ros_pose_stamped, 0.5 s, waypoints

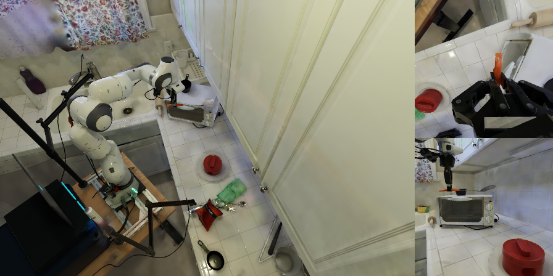R 514 89 249, 1 3 -100, 70 71 3, 17. Camera -72 -787 1290, 42 42 -81, 70 -71 0
pose: {position: {x: 0.5141, y: 0.0888, z: 0.2494}, orientation: {x: -0.380, y: -0.925, z: -0.015, w: 0.000}}
gripper: {position: 0.0165}

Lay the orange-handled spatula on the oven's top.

pose: {position: {x: 0.5554, y: 0.1485, z: 0.2548}, orientation: {x: -0.395, y: -0.919, z: -0.001, w: 0.003}}
gripper: {position: 0.0000}
